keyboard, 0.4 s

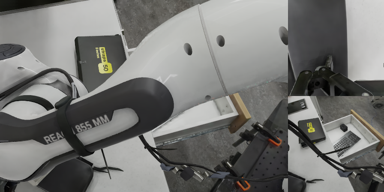R -273 557 72, -17 89 -42, -39 -45 -80, 81. Camera 632, 0 87 49, 100 0 0

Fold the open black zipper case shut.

-
